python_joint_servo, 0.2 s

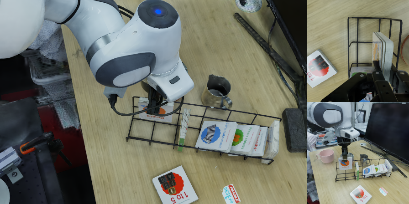R joints 7 2 -4 -138 1 142 34, 491 29 154, 0 1 -100, 53 85 0, 17. Camera 329 -344 957, 17 42 -89, 92 -38 0
arm.servo_j([0.125, 0.038, -0.065, -2.412, 0.011, 2.472, 0.598])
arm.gripper.move(0.017)

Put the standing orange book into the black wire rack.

arm.servo_j([0.125, 0.041, -0.064, -2.413, 0.009, 2.474, 0.598])
arm.gripper.move(0.000)
